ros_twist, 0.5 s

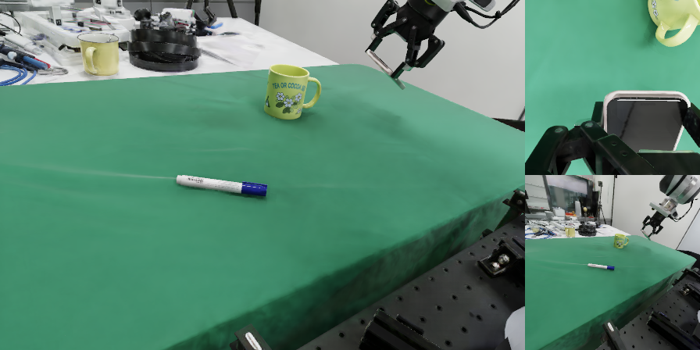R 518 -284 137, 33 21 -92, 93 10 36, 71. Camera 38 359 315, 67 -52 -53, -55 -83 12

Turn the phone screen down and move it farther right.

twist: {linear: {x: 0.072, y: -0.082, z: 0.032}, angular: {x: 1.04, y: -0.15, z: -0.55}}
gripper: {position: 0.030}
